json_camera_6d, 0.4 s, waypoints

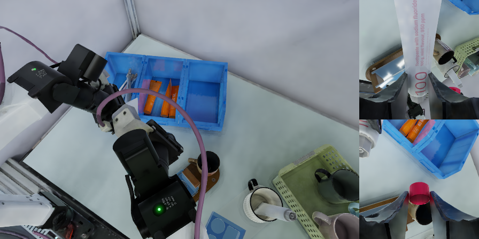R -36 49 562, -7 -47 88, 76 -60 -26, 27. L -132 12 615, 44 24 87, 79 -57 -24, 23. Camera 770, -2 -45 -89
{"right": {"position": [-0.036, 0.049, 0.562], "rotation": [-0.650, -0.646, -0.400, 0.757, -0.598, -0.264], "gripper": 0.027}, "left": {"position": [-0.132, 0.012, 0.615], "rotation": [-0.436, -0.787, 0.437, 0.788, -0.569, -0.238], "gripper": 0.023}}

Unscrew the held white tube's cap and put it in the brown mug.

{"right": {"position": [0.062, 0.085, 0.614], "rotation": [-0.228, -0.973, 0.025, 0.973, -0.227, 0.045], "gripper": 0.000}, "left": {"position": [-0.131, 0.012, 0.615], "rotation": [-0.436, -0.788, 0.435, 0.787, -0.569, -0.241], "gripper": 0.000}}
